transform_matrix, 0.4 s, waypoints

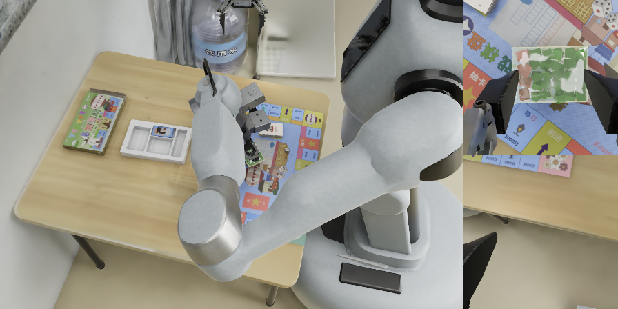R 382 -323 144, -8 49 -87, 99 17 0, 98. L 290 4 60, -25 -18 -95, -62 79 1, 57. Camera 198 638 1101, 11 -50 -86, -98 -21 -1
right matrix: -0.147 0.986 -0.082 0.382 0.853 0.168 0.494 -0.323 0.501 0.002 -0.866 0.144; gripper: 0.098
left matrix: -0.746 -0.619 -0.245 0.290 -0.591 0.785 -0.182 0.004 0.306 0.009 -0.952 0.060; gripper: 0.057

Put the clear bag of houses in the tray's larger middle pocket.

right matrix: -0.146 0.986 -0.083 0.382 0.854 0.168 0.493 -0.323 0.500 0.002 -0.866 0.144
left matrix: -0.391 -0.911 -0.129 0.421 -0.867 0.412 -0.279 0.009 0.307 0.003 -0.952 0.065; gripper: 0.055
